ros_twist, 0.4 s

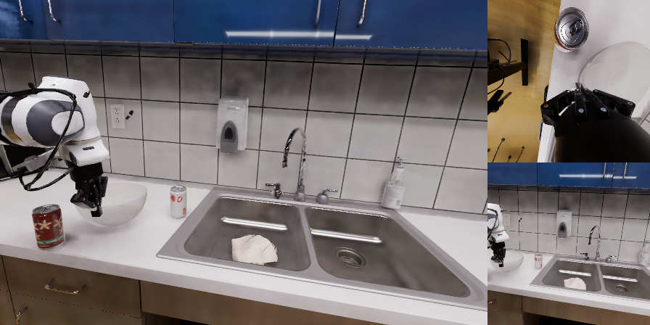R 526 114 88, 16 2 -99, 96 21 16, 3. Camera 27 -340 384, 97 11 -23, 13 -99 6

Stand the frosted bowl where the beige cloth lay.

twist: {linear: {x: -0.078, y: -0.079, z: -0.022}, angular: {x: 0.00, y: 0.00, z: 0.01}}
gripper: {position: 0.000}
